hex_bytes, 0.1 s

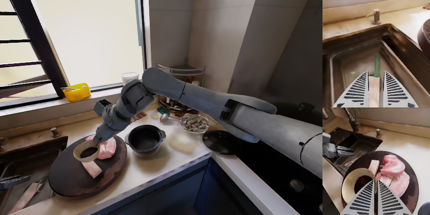R -282 442 390, -62 77 13, 46 23 86, 6. L -644 601 320, 1 73 68, 100 0 -2, 42. Base. Camera 582, 0 55 83, 100 0 0

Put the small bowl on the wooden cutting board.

8647218DE82E7EC7CAFFF800800800800800800A1D800800800
